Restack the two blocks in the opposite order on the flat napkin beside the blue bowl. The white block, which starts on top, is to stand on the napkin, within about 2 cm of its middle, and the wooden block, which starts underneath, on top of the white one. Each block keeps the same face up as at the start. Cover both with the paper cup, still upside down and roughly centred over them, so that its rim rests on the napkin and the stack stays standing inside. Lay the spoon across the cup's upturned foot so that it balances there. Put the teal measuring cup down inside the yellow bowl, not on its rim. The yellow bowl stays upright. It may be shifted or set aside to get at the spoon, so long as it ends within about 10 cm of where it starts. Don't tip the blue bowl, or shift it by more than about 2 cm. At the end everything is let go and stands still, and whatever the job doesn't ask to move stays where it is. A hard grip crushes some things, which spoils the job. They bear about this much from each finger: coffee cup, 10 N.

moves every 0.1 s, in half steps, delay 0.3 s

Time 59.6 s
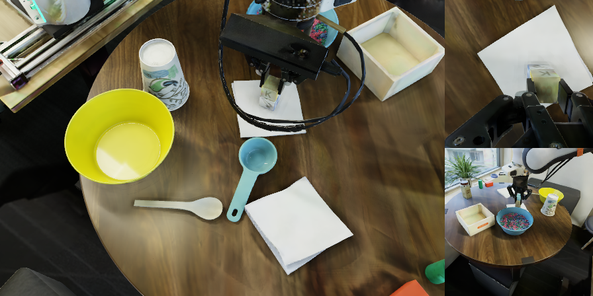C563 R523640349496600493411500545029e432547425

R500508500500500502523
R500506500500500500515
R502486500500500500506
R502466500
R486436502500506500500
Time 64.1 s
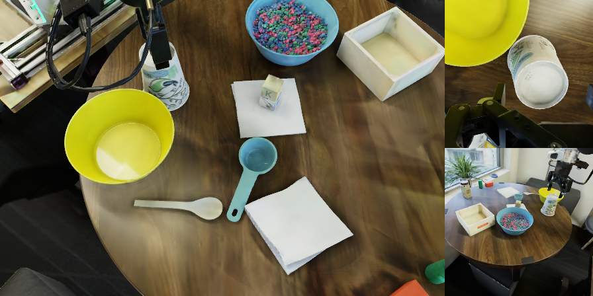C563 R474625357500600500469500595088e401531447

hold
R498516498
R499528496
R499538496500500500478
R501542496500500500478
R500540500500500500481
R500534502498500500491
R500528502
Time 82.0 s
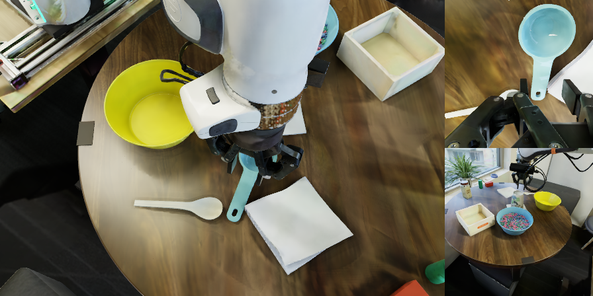C563 R510639307495599491591500458043e439565408

R499510492
R501508492
R501508492
R501508492
R499506492
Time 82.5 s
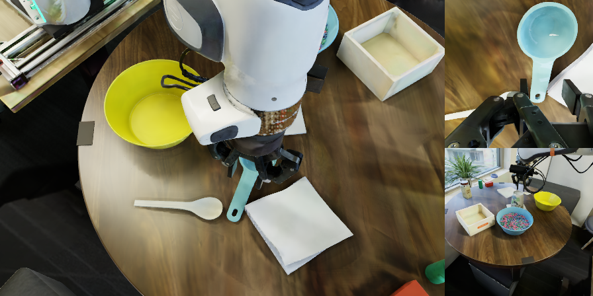C563 R510641307495599491591500459043e439566407

R499504494
R501502496
hold
hold
R497498504
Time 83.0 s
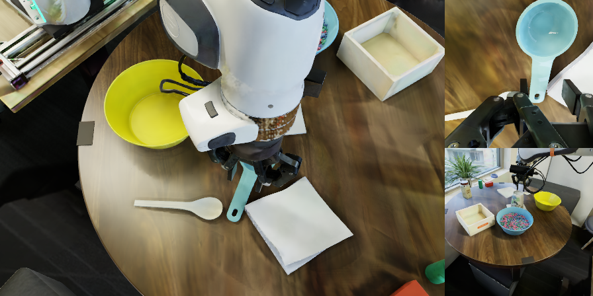C563 R510642306497600492591500459043e439567406

R495498503
R495498503
R495500503
R495500503
R496500501
hold
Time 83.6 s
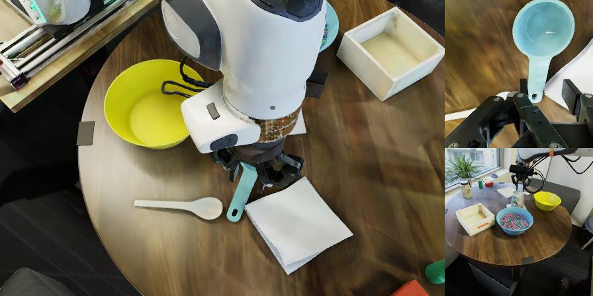C563 R511642305497600492591499459043e439568406

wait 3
R500516502
R499536504500498500500
R499546504
R502552502
R504540501
R506526499
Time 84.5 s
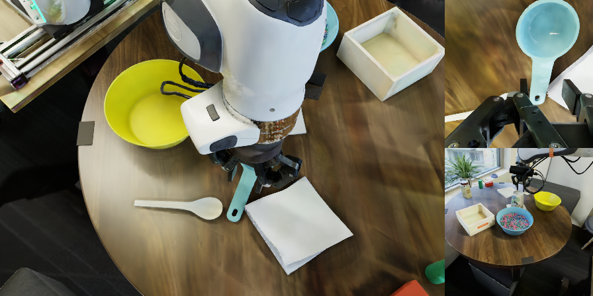C563 R510643306496600493591501459043e439568405

R506512499
R506504499
R504504499496498497460
R504504499496498497460
R502504500496498497460
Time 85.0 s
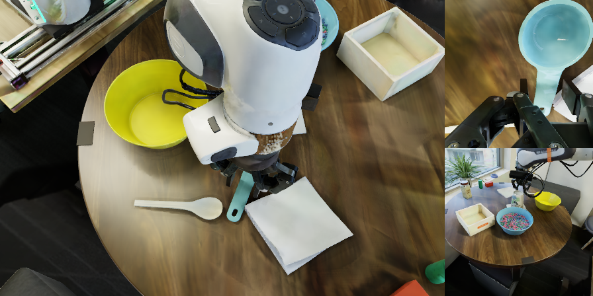C563 R510649306495600494591502460043e440569405

R500502502498498498470
R497502504500500500476
R497502506500500500476
R497482506500500500476
R497462506
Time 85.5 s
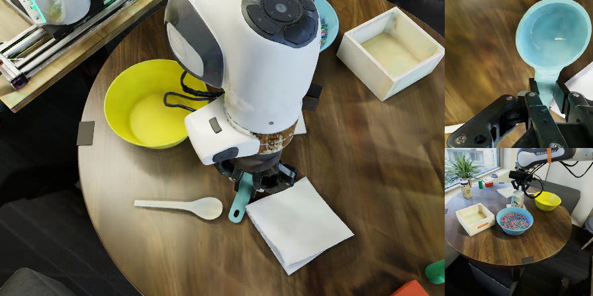C563 R511649305496600492592500460024e440569405

R493426507
R488394508
R474378522497514506490
R462374530492528509490
R446390543488540512490
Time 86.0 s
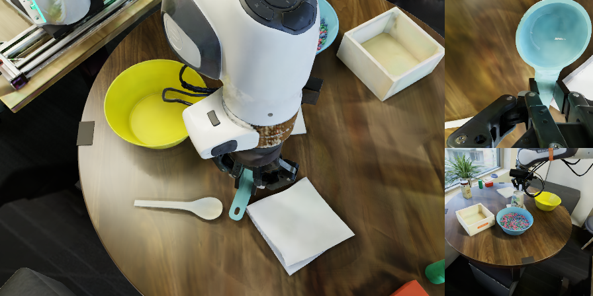C563 R511645306497600491592499461024e439566407

R431410559485546514490
R419438571485548514490
R412456576487548514490
R424472566490538510490
R426478562490538508490
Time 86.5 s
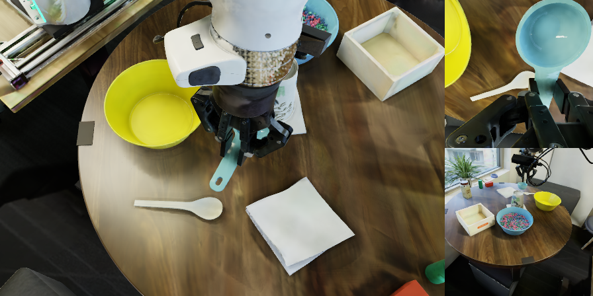C563 R504625310491598484584499446024e435556415

R424480562488538510490
R436482552488534508490
R434482556488536508490
R431480557488538510490
R437480550490534508490
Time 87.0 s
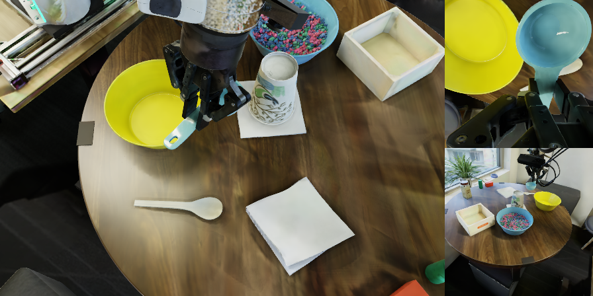C563 R490620322478596481570501429024e427544426

R434484552492536511490
R437488550492536511490
R439490546492534511490
R458488531493526507490
R468494523495522507490
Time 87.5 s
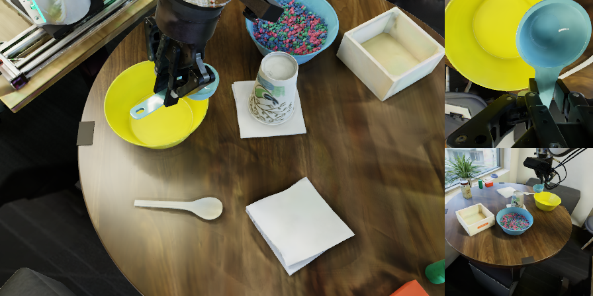C563 R479620331469593480556501417024e421539433

R473496518495522507490
R475500514495522507490
R478500510495520507490
R483494507495516505490
R487492502495514503490
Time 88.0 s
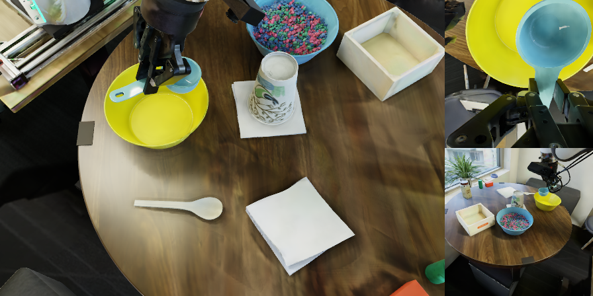C563 R472622337462591482546501411024e417537436

R492492501495512503490
R494494497495512503490
R496496497495512503490
R497494493496510501490
R499490492496508501490
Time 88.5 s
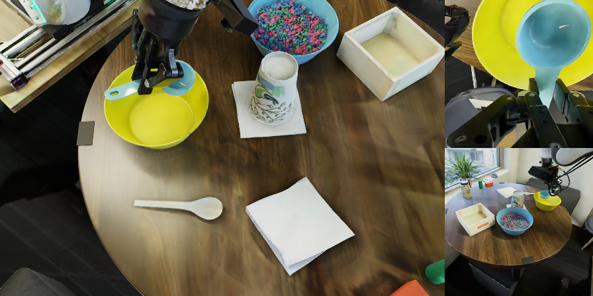C563 R470626339459590483541502409024e417537436

R502486488496508501490
R504482487496508501490
R504482487496508499490
R504482487496508499490
R504482487496506499490
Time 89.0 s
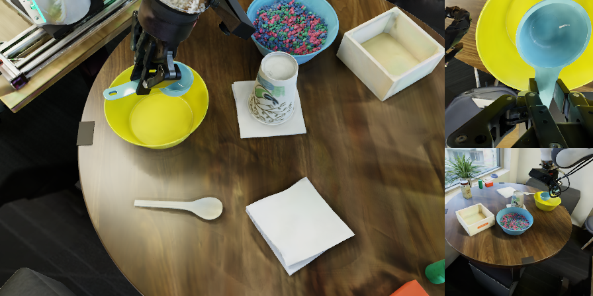C563 R469627341458589484540502408024e417536436

R506484491
R505490495
R502496498
hold
R500506498
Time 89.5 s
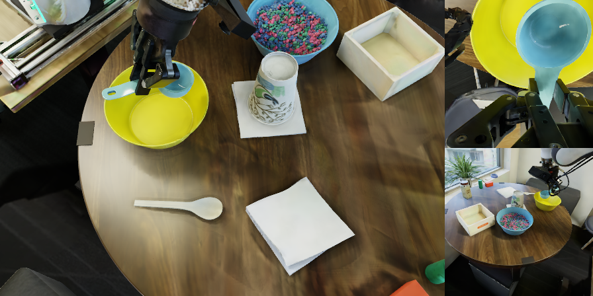C563 R469625339459589483537500407024e417537436

R500506498
R500504498
hold
hold
hold
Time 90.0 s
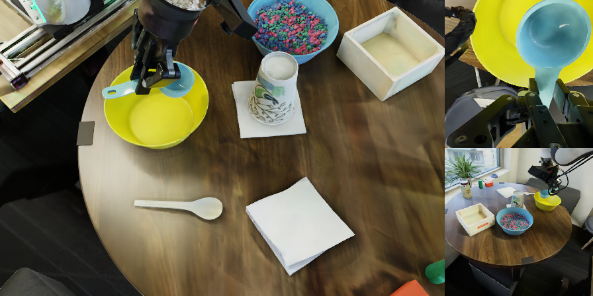C563 R469625339458589483537500407024e418537436

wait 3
R500516502
R500532502
R500552500
R500570500
R502576498
R502576498
R502564498
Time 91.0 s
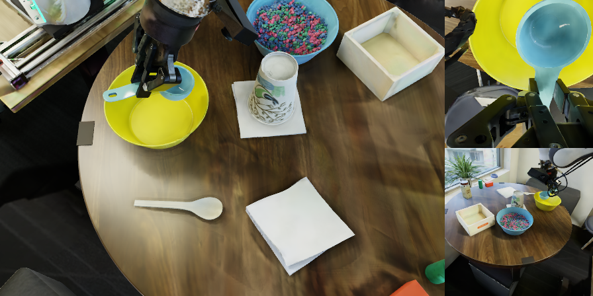C563 R469628339456588484537501407024e419538435

R500552498
R500536498
R501526496
R503520496497500493490
R502518498497500493490
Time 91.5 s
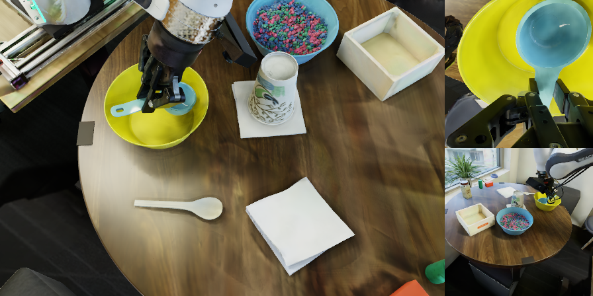C563 R469639339455588484536502407024e422539433

R502516498499498496520
R502516498499498496520
R502516498499498496520
R502514498499498494513
R502494498499498494500
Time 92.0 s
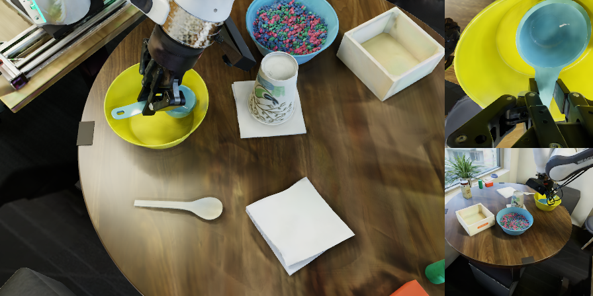C563 R469640339455588484536502407027e422539433

R500474498
R502438490501502494500
R504406478501504492500
R508392451507514485500
R513392427510522477500
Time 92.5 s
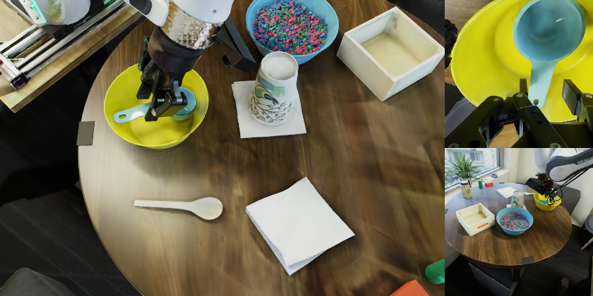C563 R469640338456588484536501407044e422539433

R513416411513524474484
R515446401512522476484
R521472402511520482487
R527496403511518484500
R531508402509518483500
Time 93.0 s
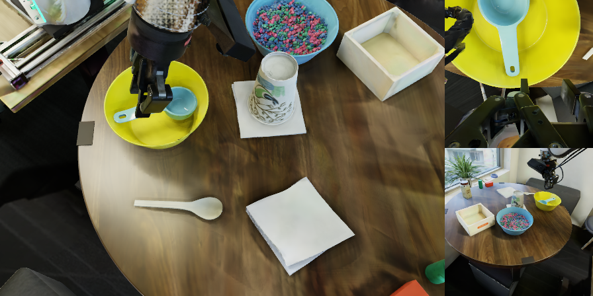C563 R470622328467594489525497403036e421540430

R531512404509516483500
R527532413507518481500
R523552425505518481500
R521562437505518481500
R520576453504518478500
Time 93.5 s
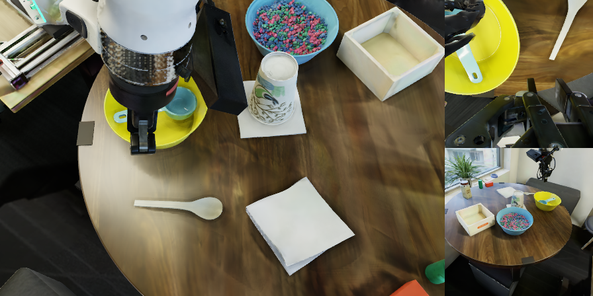C563 R473621310480598496510498401027e427549418

R520578465500518478500
R518574479499518480500
R515552493501514484500
R514544502500510488500
R513538506500508490500
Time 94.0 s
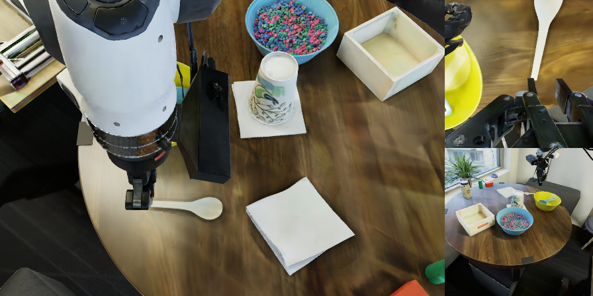C563 R474634300491600500498500400027e429556409

R513536508500508490500
R512534510502506490500
R510528510501506492500
R508524510501504492500
R509522508501504494500
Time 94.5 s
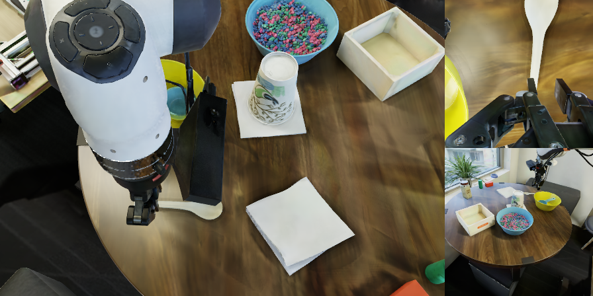C563 R475643298496600499493499400027e429557408

R509522508501502494500
R509522506
R511518506
R511514506
R510508504
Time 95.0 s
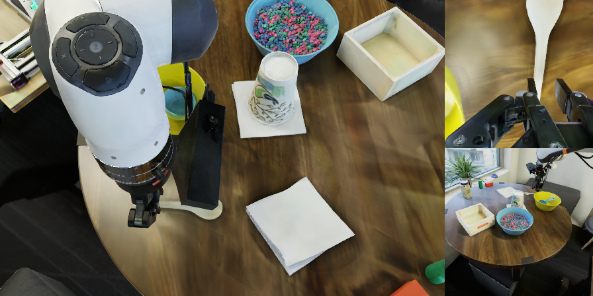C563 R475647299497600500491499400027e429557408

R510506504
R510504504
R510504504
R508502503
R504502503
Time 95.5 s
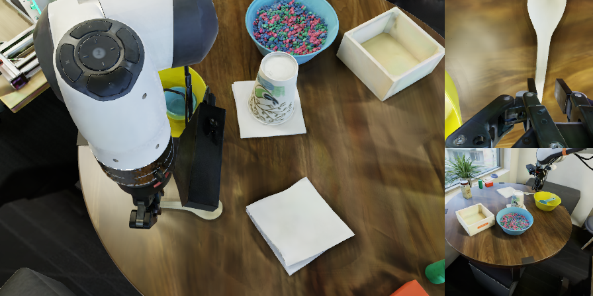C563 R475649299497600500491499400027e429558408

hold
hold
hold
R499498504
R500496502
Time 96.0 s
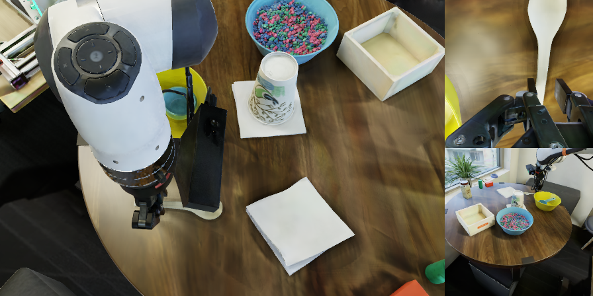C563 R476649299499600500491500400027e429558407

R500496502
R500496502
R500496502
R500496502
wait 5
R500508502
R500514502
R500518500
R500520498
R503518496
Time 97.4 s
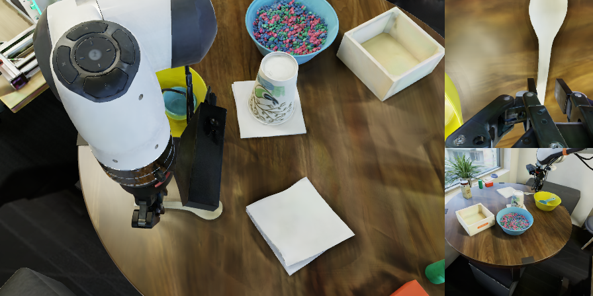C563 R476649300500600500491500400027e429557408

R503516494
R503514492
R503512492
R504512490
R504512490
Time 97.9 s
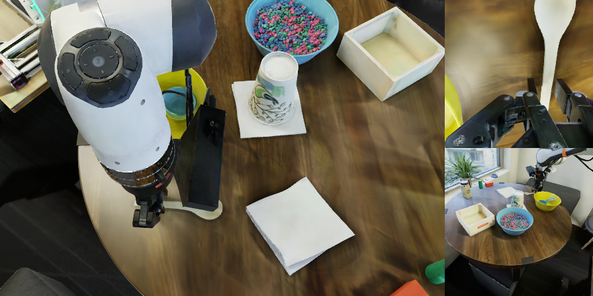C563 R476652301499600501491501400027e429557408

R504510490498500500472
R504510490498500500472
R504510490498498500475
R504508490498498500485
R503488492498498500491
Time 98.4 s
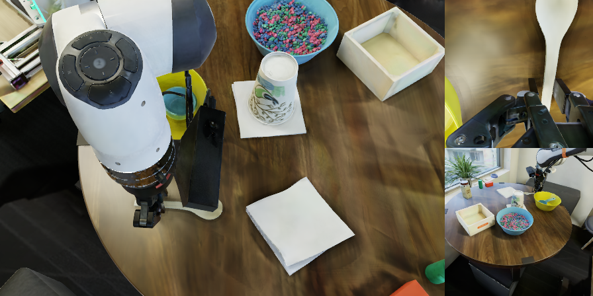C563 R476652301499600501491501400020e429557408

R503468492500498500491
R508428501500498500491
R512390512
R523368541502500500491
R535360567502500498491
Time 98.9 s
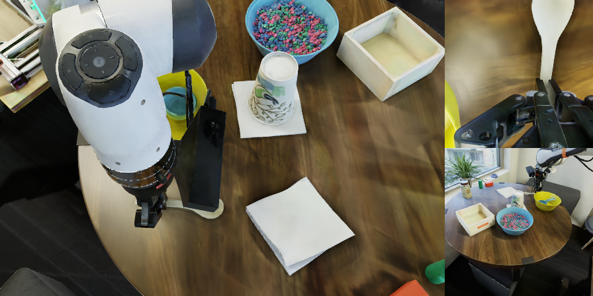C563 R476651300500600500491500400009e429557408

R541386582
R540414588
R533442589501500504491
R515468567
R512474569
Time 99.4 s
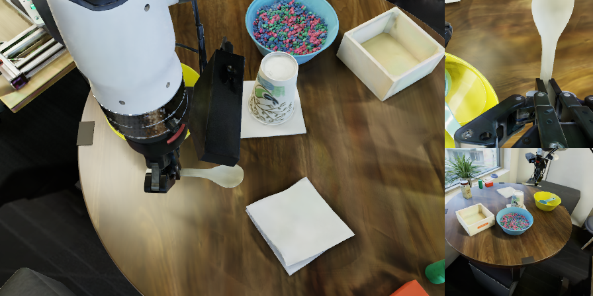C563 R485630306505600499492499400009e427551414

R514474571503502505491
R523470581502502502491
R515472567
R516470570
R520468570500500502491
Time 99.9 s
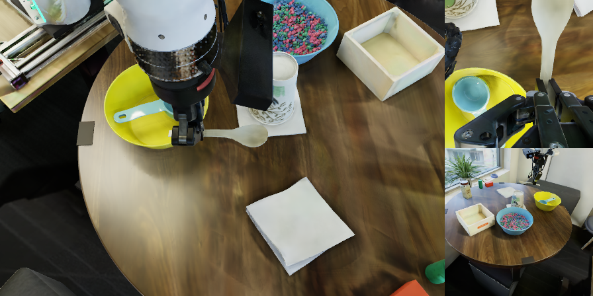C563 R493624318506600499492500400009e426546421

R527466578
R516474562
R517476564498502502491
R519480566
R523480569
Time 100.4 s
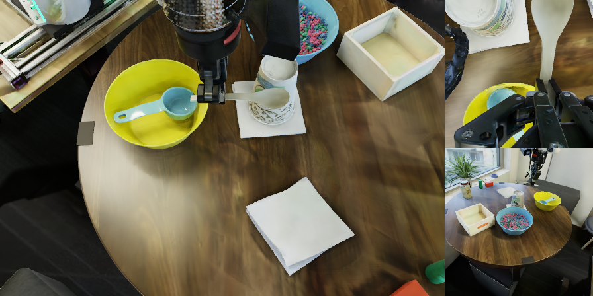C563 R501619331507600500492501400009e424542427

R517484554
R513494545496502501491
R508504534
R505510529
R503510527498500502491
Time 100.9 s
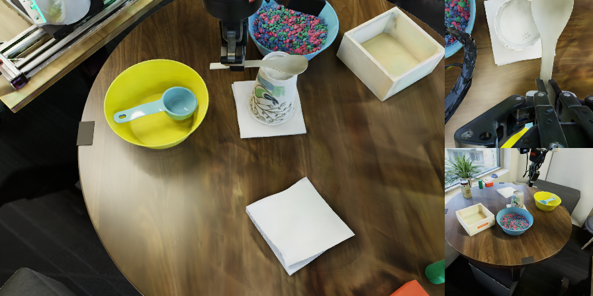C563 R508617343508600501492501400009e422540431

R500506522
R498506514
R495508507
R493510505
R491512505
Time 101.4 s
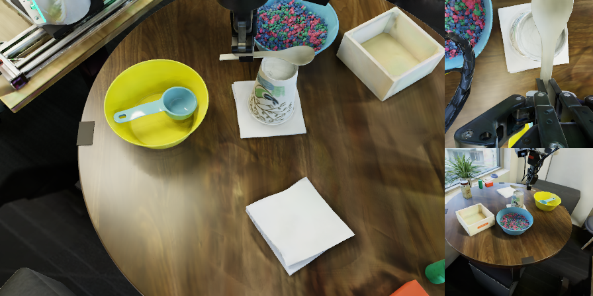C563 R511619348508600501492502400009e422539433

R493510505
R493504503
R492498501
R492496499
R492494499
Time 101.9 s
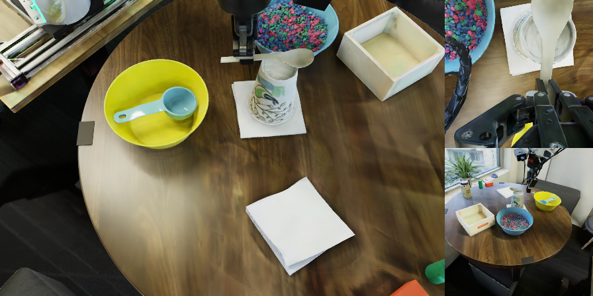C563 R511622349508600501492502400009e422539434

R492494499
R492494499
R494496501
R496498501
R496500499
hold
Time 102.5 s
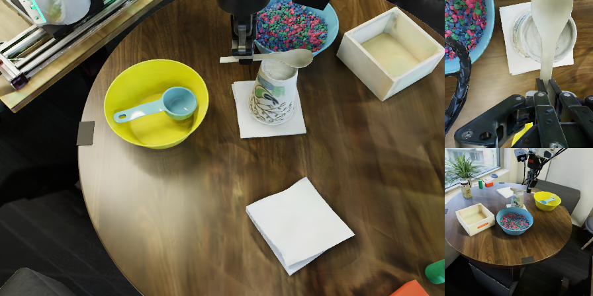C563 R511622349508600500492501400009e421539434

hold
hold
hold
hold
hold
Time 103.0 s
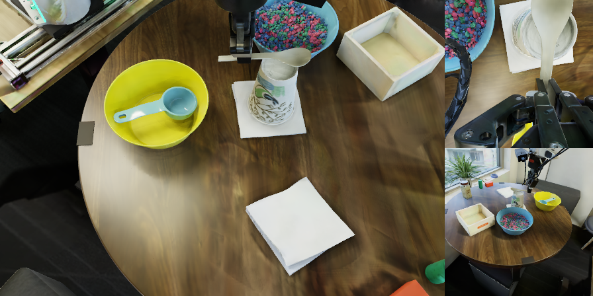C563 R510622350508600500491500400009e421538434

hold
R503506496
R505512495
R505516495
R505520493
R505520495
R505518495
R505516495
R505512495
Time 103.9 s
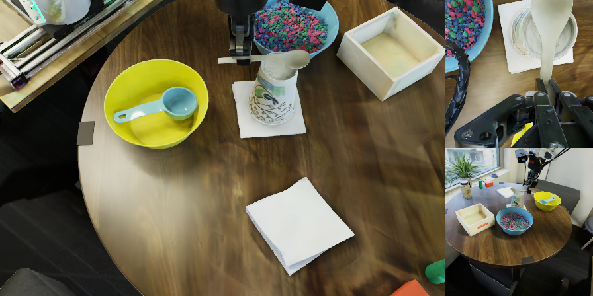C563 R510623349508600499491500400009e421538434

R505510495500500498527
R505510495500500498527
R505508497500500498526
R504506499500500500516
R504486499500500500507
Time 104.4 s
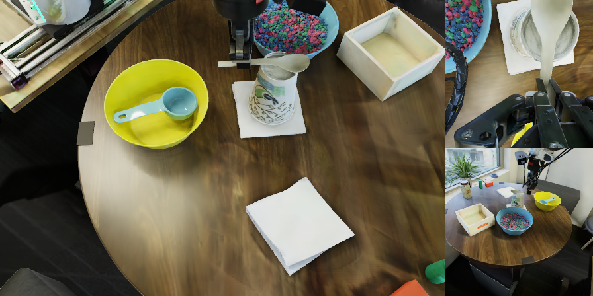C563 R510625349508600499491500400014e421539434

R504466499
R495430505500500500540
R485400516502500500540
R468392531504500503540
R454398541504500503539
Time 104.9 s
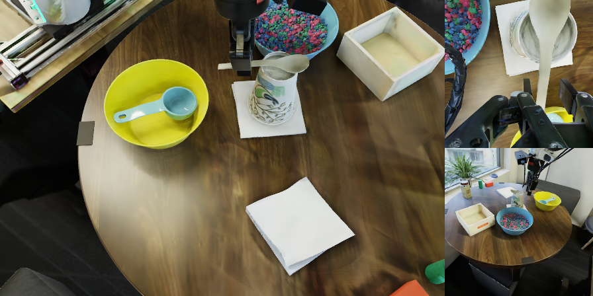C563 R511624349509600498491499400037e421538435

R454420541502500502529
R457442537501502504519
R467470529503502505510
R476490522503502505500
R483500515503500505500
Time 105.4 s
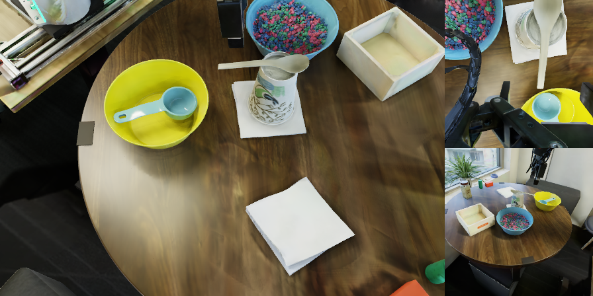C563 R507607352510599498492499400082e415535438

R486502512503500505500
R488500510
R488498510
R490496508
R493496507
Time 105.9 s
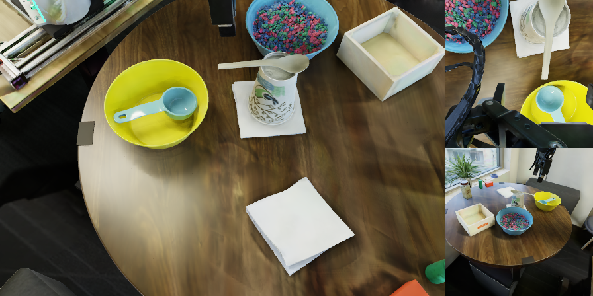C563 R505605354510599498491499400088e412534440

R497496506
R499498504
hold
hold
hold
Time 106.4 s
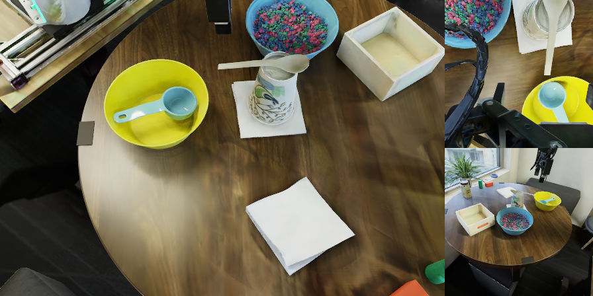C563 R503604355509600499491500400088e412534440

hold
hold
hold
hold
hold
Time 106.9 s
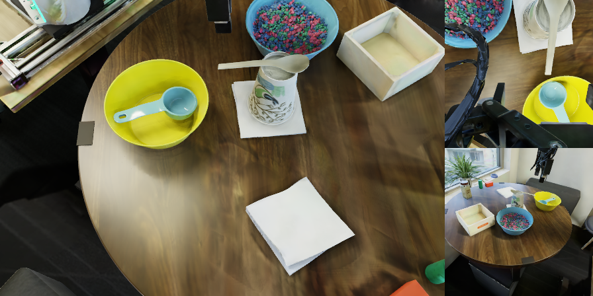C563 R503604356509600499491500400088e411534440

hold
hold
hold
hold
hold
